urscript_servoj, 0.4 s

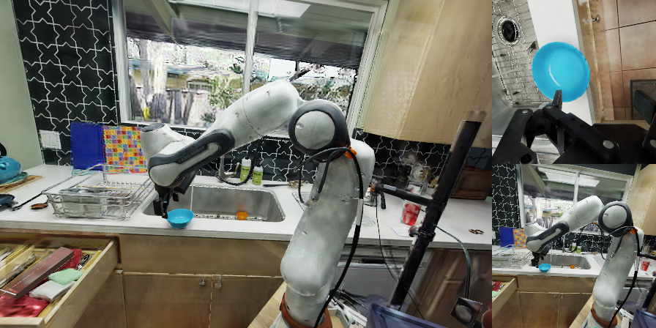R joints 2 -6 15 -127 -18 125 -5, 523 103 117, 15 -25 -96, -51 81 -30, 88. Camera -112 478 539, 59 -75 -29, -77 -64 10
servoj([0.0393, -0.1113, 0.2626, -2.2166, -0.3226, 2.1853, -0.0905])
rq_move(0)

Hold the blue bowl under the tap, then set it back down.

servoj([0.0317, -0.1082, 0.2678, -2.2133, -0.3235, 2.1851, -0.0909])
